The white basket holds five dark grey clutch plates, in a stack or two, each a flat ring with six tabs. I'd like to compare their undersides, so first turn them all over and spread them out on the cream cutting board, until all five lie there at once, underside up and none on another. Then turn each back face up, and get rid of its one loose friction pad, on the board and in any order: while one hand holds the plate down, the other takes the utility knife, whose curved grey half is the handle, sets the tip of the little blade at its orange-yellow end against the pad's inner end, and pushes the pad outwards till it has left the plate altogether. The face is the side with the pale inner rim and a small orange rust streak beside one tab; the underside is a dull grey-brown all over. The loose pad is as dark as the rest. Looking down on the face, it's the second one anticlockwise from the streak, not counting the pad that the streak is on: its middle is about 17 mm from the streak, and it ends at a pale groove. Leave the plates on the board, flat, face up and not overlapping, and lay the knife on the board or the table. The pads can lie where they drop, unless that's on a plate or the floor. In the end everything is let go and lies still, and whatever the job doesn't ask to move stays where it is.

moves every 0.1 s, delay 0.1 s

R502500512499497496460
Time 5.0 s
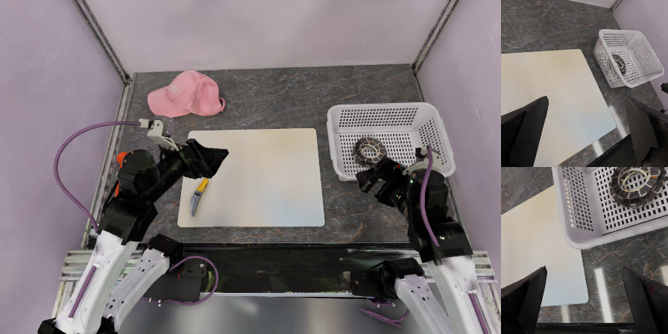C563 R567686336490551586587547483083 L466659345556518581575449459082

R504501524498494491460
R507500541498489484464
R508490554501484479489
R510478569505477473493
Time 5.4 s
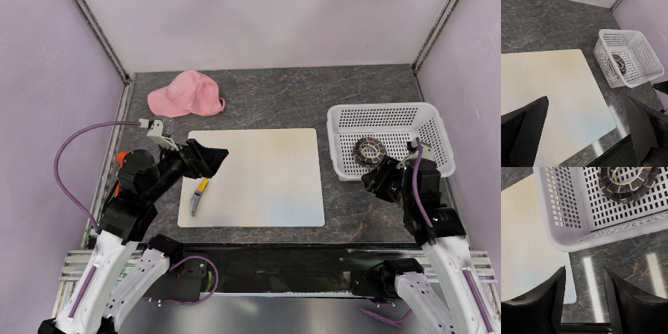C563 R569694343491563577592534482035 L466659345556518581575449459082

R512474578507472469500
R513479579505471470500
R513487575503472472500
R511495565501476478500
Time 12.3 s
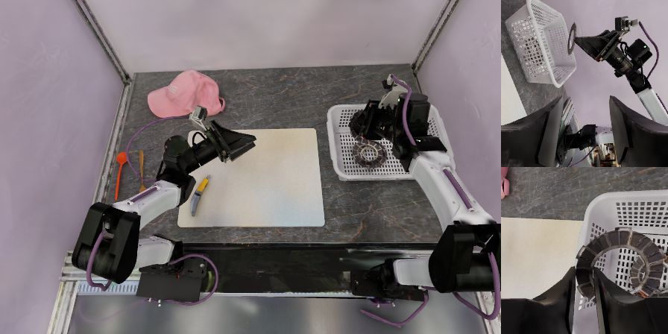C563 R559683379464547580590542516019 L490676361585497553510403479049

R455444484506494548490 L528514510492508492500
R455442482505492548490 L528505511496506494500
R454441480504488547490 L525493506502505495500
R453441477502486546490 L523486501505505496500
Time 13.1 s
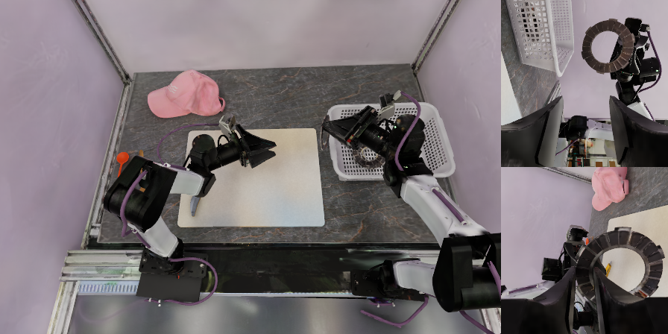C563 R537668368431509572529594516019 L503689362591502541503400498049

R461479489494488524490 L501486507505499497500
R461487492494489519490 L501486507505499498500
R464490496496492512490 L501487506505499498500
R467492498498495508490 L500491504504499499500
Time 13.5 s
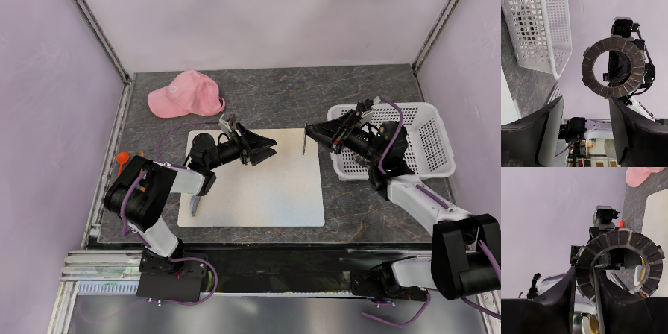C563 R525668364422501562507599508019 L504687363591500541502400495049

R471489498501496506490 L499496501
R473484498503496505490 L499498501
R482481500504498504490
R490477502505500504490
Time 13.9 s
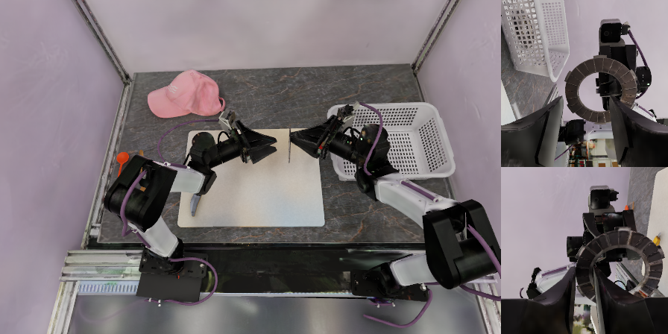C563 R515671362417503556505600502019 L504686363591498542501400494048

R496474505506501504490
R498474506506501504490
R498474505506501504490
R498474505506501504490
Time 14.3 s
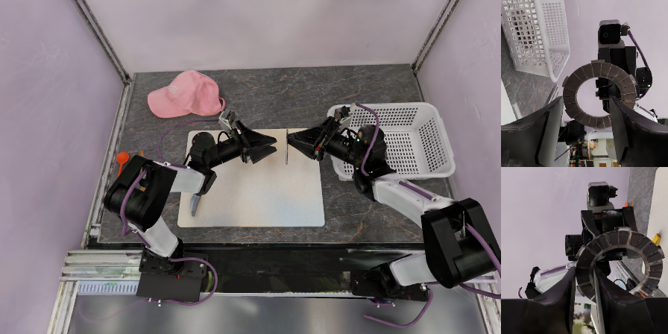C563 R514672361417503556505600502019 L504686363591498542501400493048

R498477505506501504490
R498482503505500503490
R499490500503500502490
R499496500
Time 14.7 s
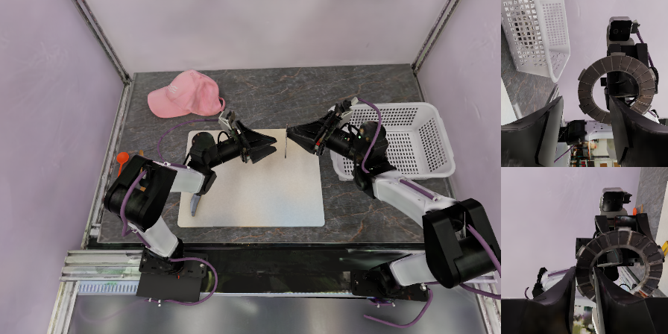C563 R514666363417498556502600507019 L504686363591498542502400493048

hold
hold
hold
hold
hold
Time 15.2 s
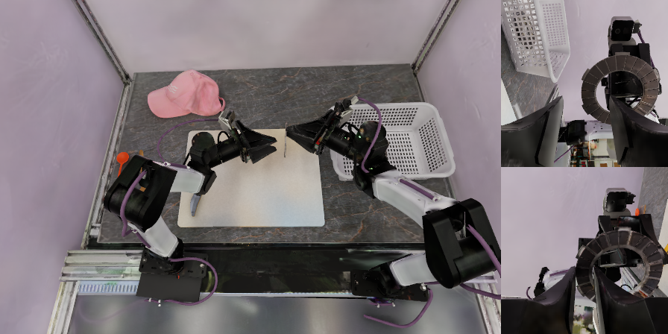C563 R514665363417497556501600507019 L504685363591498542501400493048

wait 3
L503500499
L507500499499499500500
L511499499499498499500
L516499497
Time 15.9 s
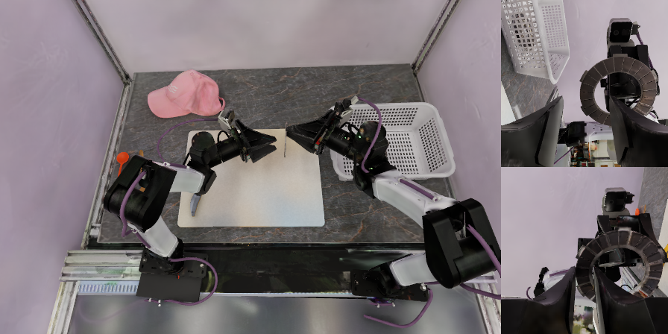C563 R514665363417497556501600507019 L504685364590498543501400492048

L517500496
L517501497
L513504499
L512506499
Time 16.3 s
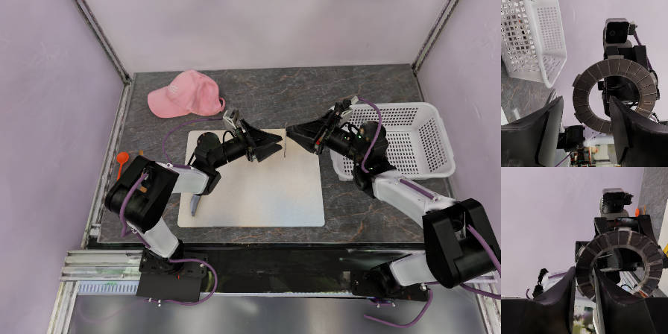C563 R514665363417497556501600507019 L508683364590496544500400490048

L509509499497499501500
L507511499497500501500
L505512499497500502500
L504512499497501502500
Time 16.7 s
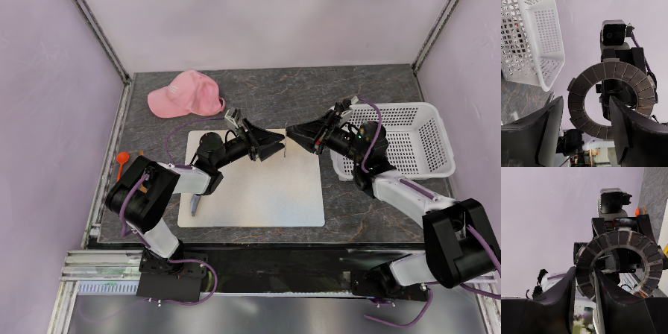C563 R514665363417497556501600507019 L509682364589495545500401490048

L505512498497501502500
L505512498497501502500
L504511498497501502500
L503509499
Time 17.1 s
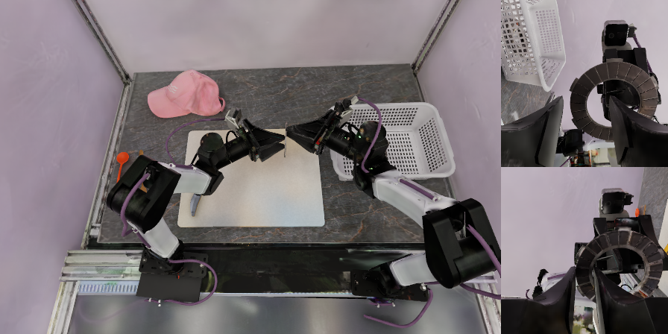C563 R514665363417497556501600507019 L510684363589496545500400491048

L501505499
L500502499
hold
hold
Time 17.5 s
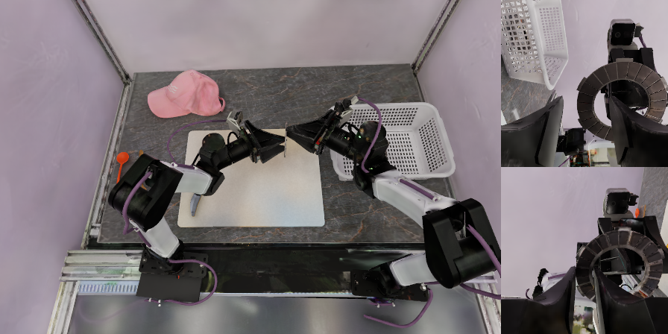C563 R514665363417497556501600507019 L510685363589498545501400492048

hold
L500500500500500500460
L500500500500500500460
L500500500500500500465
L500500500500500500482
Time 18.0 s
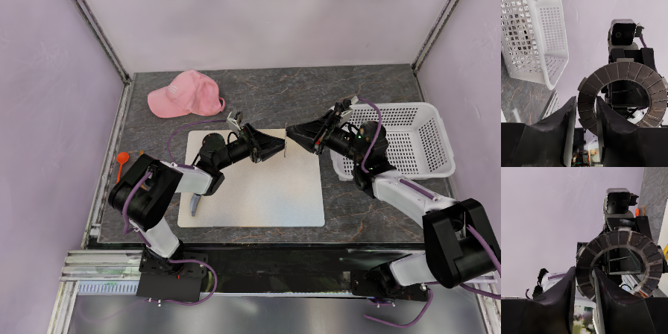C563 R514665363417497556501600507019 L510685363589498545501400492020

L500500500500500500482
L500500500500500500482
R500500500500500500522
R500500499500500500522
R500500500500500500520
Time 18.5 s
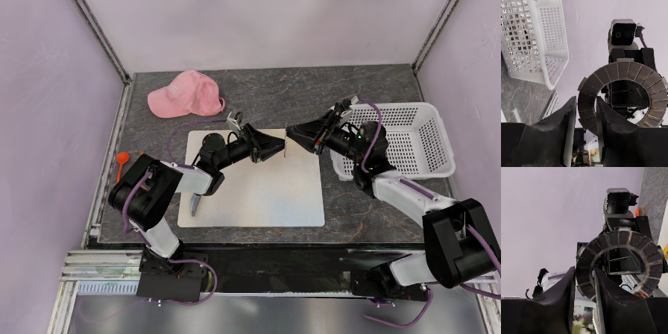C563 R514665363417497556501600507029 L510685363589498545501400493020

hold
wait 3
R508501500500501499500 L494499501
R515502500501502498500 L487500503502499501490
R527507502502505493500 L480507506503498507490
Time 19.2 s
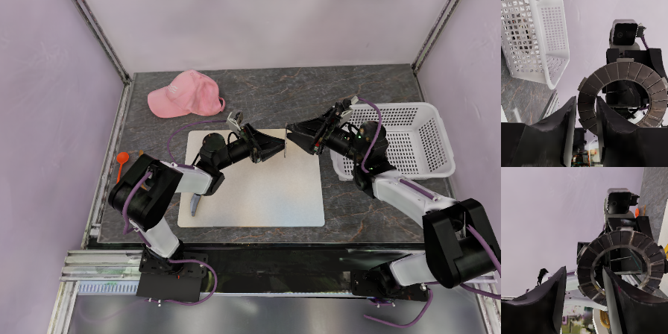C563 R514665363418497557501600508039 L510685363589498545502400493020

R537513502503508488500 L473514510505496513490
R549527504502513478494 L466528513507495524490
R556542505501516470494 L461539513509495532490
R563555506499519461500 L457549513510497542490
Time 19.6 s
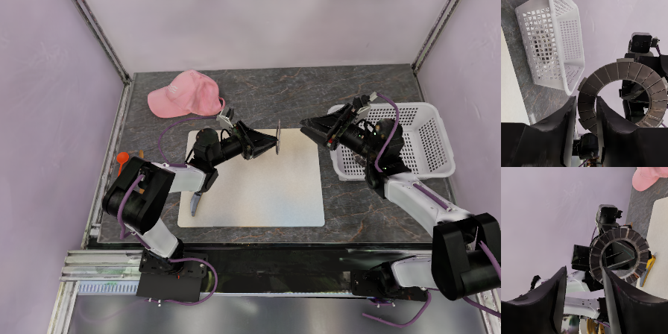C563 R525663365424500565512598515036 L503689369586508551516402489020

R568564507497521455500 L455555514510499548490
R573566505495520449500 L453552514510504552490
R576563503493518446500 L449548513511507554490
R576548503493514447500 L449541513509510551490
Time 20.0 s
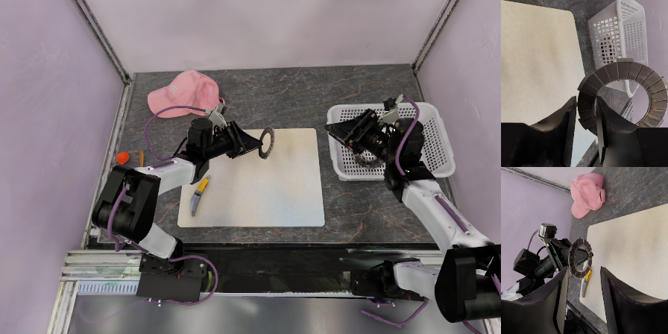C563 R547678369448528581557582508034 L489704376572541555560423479020

R575534503493512449500 L450534512508512548490
R573525502492509452500 L453528514505515545490
R571523501489507453500 L455528515502516543490
R568523503486505456500 L456528515498518541490
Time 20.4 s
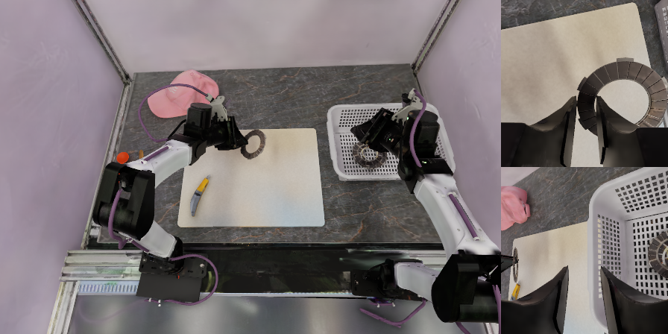C563 R567682373477546586588548498034 L478710383555563554583458464020

R565522505484504459500 L456527513497520539490
R558522506483503465500 L461521520497519535490
R552521507483503471500 L466516526499518530490
R541528507483502479500 L474515529499515524490
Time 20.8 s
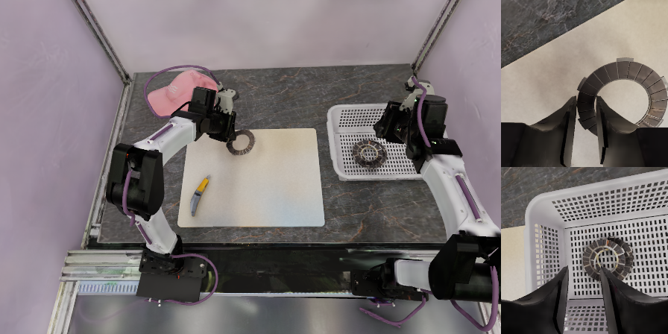C563 R583686378499560580599514491034 L469715392539579546585488448020

R532534507483501485500 L480517528499512519490
R522546504481501492500 L486518522499508512490
R515553502481501496500 L490518519499504507490
R510559498480501499500 L491520506496502504490
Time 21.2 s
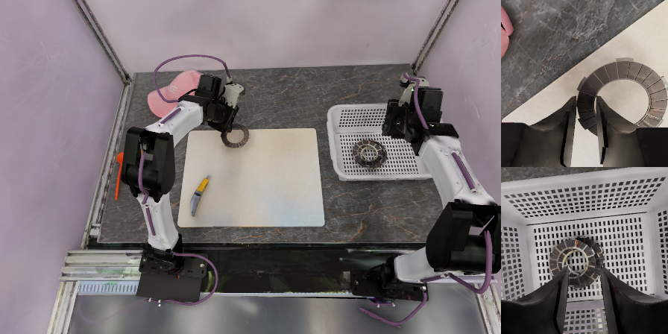C563 R589695382506569572599502490034 L466720401532584544580501440020

R507562494480501501500 L491520499495500503490
R506555493482501502500 L492513496495500502490
R505548493484501502500 L494507496496499501490
R505536494487501501500 L494504497497499500490
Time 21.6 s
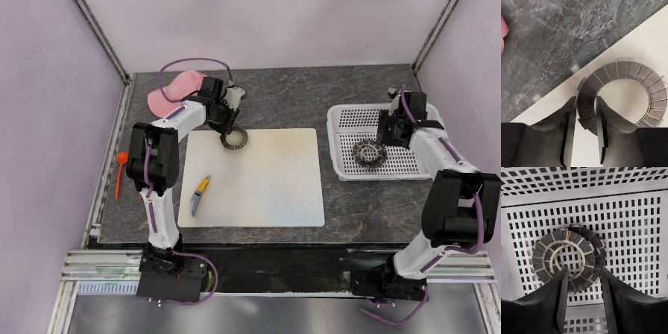C563 R590716381506582556599500489034 L465725402530586541579502438020

R505529495490501501500 L495503497497499499490
R505518495493501501500 L495503497497499499490
R504510494494501501500 L495503497497499499490
R504504496496501500500 L496503496497499499490
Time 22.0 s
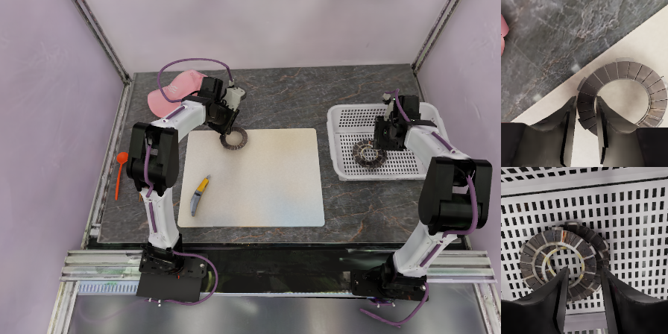C563 R590723381505586551599500489034 L464725402529586541579502439020

R504503496497501500500 L498502496
R504505494496501500500 L501501497
R504506493496501501500 L502500498
R504506493496501501500 L503500499
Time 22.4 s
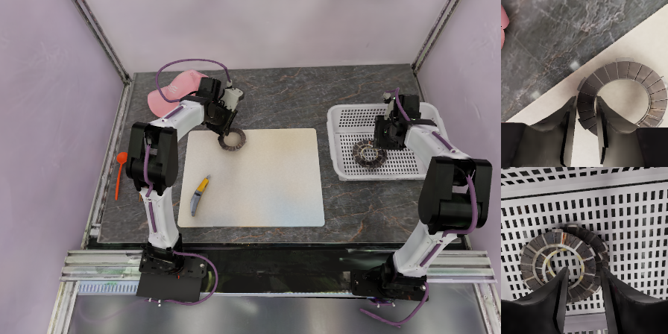C563 R591722382506586552599500489034 L463726401529587540580501439020

R503504494497500500500 L502499500
R501502497 L502498500
L501499501
hold
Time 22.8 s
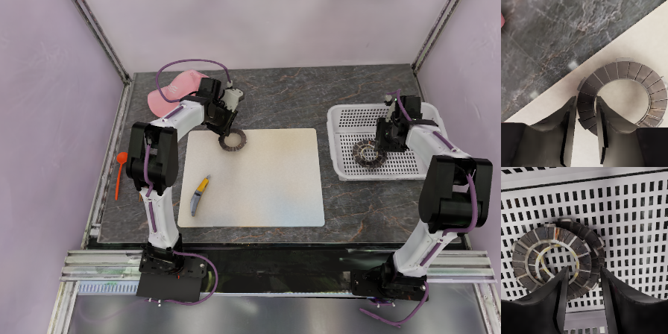C563 R592723380506587549599500489034 L464726401530587539579500439020

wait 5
R499502501 L500502501
R498504502 L500505500
R498506502 L500508500
R499508502 L500511500501500500490
R500508502 L500512500
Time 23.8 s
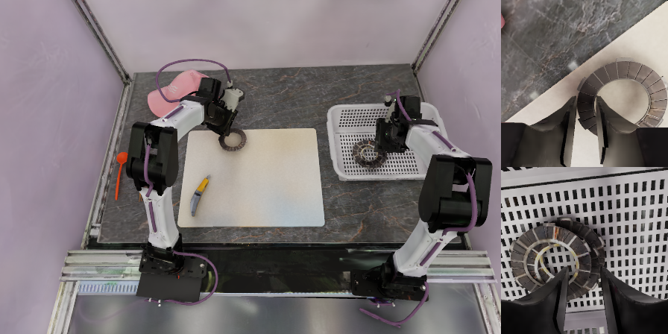C563 R592725380506588548599500489034 L464726401530587540579500439020

R500507503 L500512499
R500507502 L499513497
R500508501 L499513495
R500508500 L498513494
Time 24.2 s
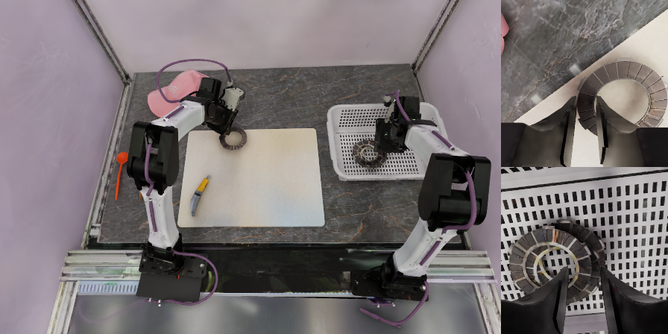C563 R592725380506587548599500489034 L464727403531586541579501439020

R499509499 L498512494
R499509498 L498511494
R499509497 L498511494
R499508497 L498511494
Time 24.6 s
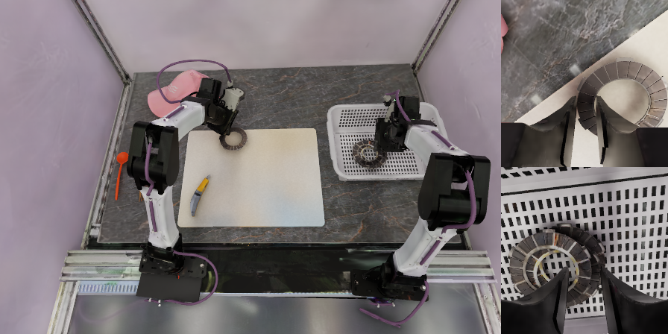C563 R592725381506587549599500489034 L464727403531586541579501439020

R499508496 L498509494
R499508496 L499505497
R499506496
R500503499
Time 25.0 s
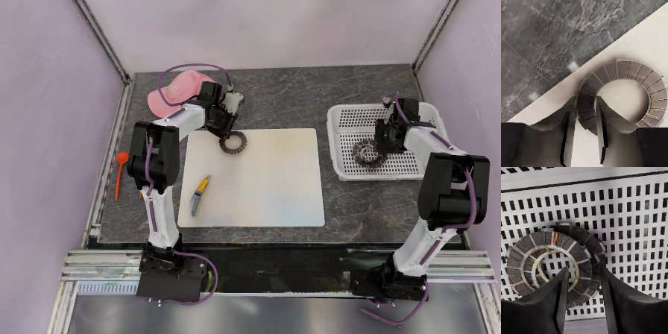C563 R592727380506587549599500489034 L464730401530587540579500439020

hold
hold
hold
hold
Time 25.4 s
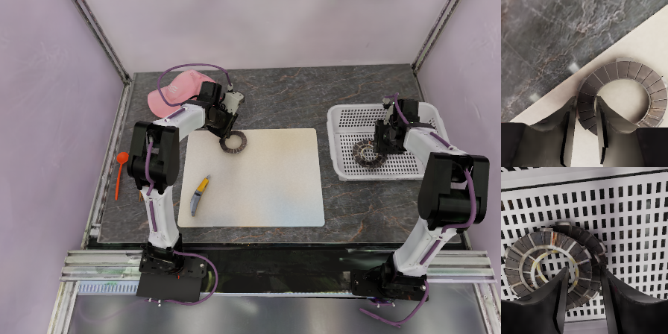C563 R592727381506587549599500489034 L464730401530586540579500439020

hold
R500500499499500501466 L500499500500500500518
R500500499499500501466 L500499500500500500518
R500500499499500500480 L500499500500500500516
R500498498
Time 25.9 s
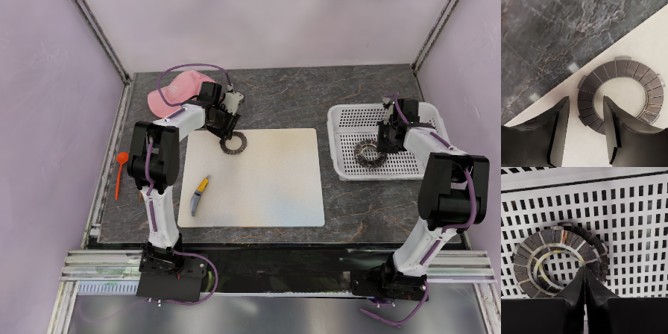C563 R592727381505587550599500489000 L464730401530586540579500439035

R500498498
R500497498
R500497498
R500484498503500499500 L500491500
R501472498506500499500 L500484500
R500453499511500498500 L503472498500497497500
R500437500516500498500 L506461497501495493500
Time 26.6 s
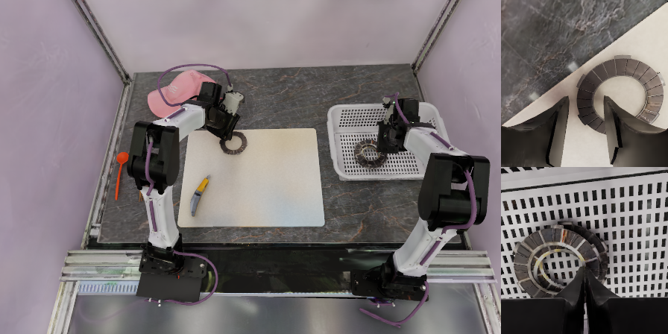C563 R592725381506586551599500489000 L464730400530587539579500439036

R497423501522500500500 L515443497504489483512
R493418502524501502500 L524428498506485474512
R482422502526501511500 L531419493506480464509
R472426504528502519500 L536422487504478456500
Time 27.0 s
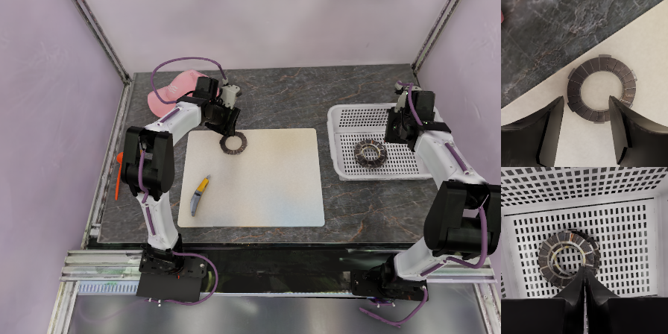C563 R592702382508573567599501488000 L467718399537582544584490447047

R457432505529500531500 L538425480500478450500
R446434506531498540500 L541423478497480446500
R439444501527494544500 L538421475496484446500
R436451495524491545500 L535419473496488447500
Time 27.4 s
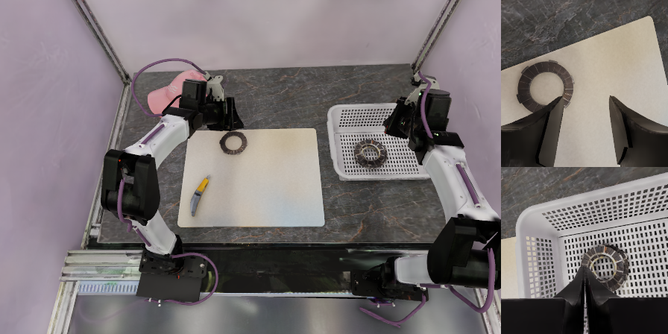C563 R583685381494555583595528488000 L476700391557562554582454467048

R436456490520488545500 L531419470495493449500
R437458486518486544500 L528419468494497451500
R438457483516484544500 L526420466492501453500
R438456481515482543500 L525422462491505454500
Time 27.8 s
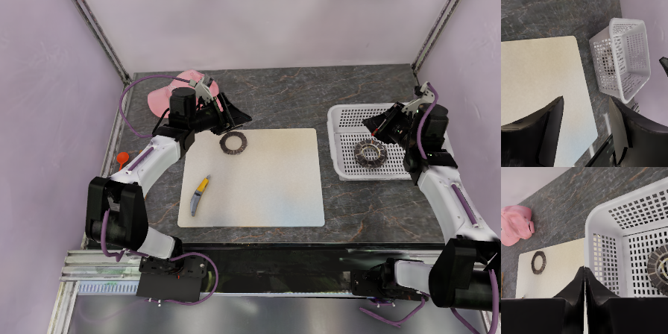C563 R566679377470536588576565499000 L484682382574535558555419479048

R439456478512480542500 L524428463492506458500
R440456476511478541500 L522434465493507462500
R443459474508476539500 L525446468494508470500
R445464474505475536500 L527455470495508475500
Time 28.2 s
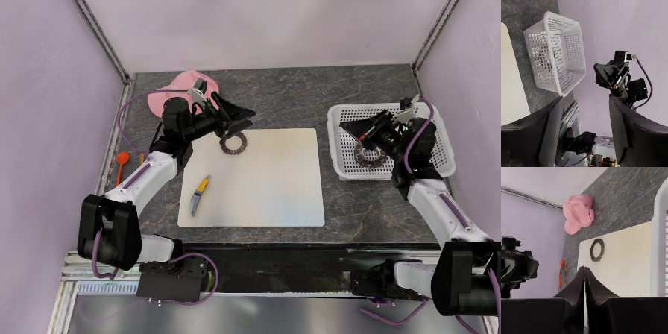C563 R548672371444512582539591513000 L490665372584509553517402489048

R448478479501477531500 L528469475497507483500
R450488482498480527500 L526479480498505488500
R451497485496483521500 L523485485500504493500
R452501488495485516500 L522489488501504496500
